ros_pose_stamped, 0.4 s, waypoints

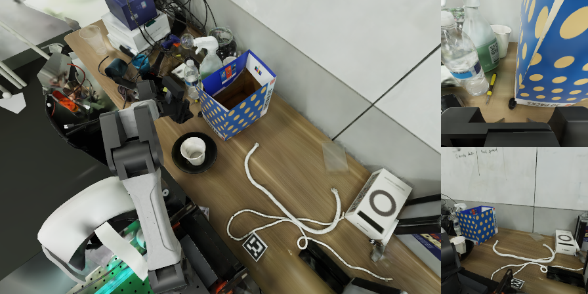R 329 444 79, 85 -2 -53, 2 -100 7, 39. Camera 136 2 784, 26 32 -91, 77 -63 0
pose: {position: {x: 0.3290, y: 0.4445, z: 0.0788}, orientation: {x: 0.873, y: 0.027, z: 0.486, w: 0.027}}
gripper: {position: 0.0389}

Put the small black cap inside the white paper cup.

pose: {position: {x: 0.3535, y: 0.4561, z: 0.0639}, orientation: {x: 0.845, y: -0.061, z: 0.529, w: 0.047}}
gripper: {position: 0.0413}
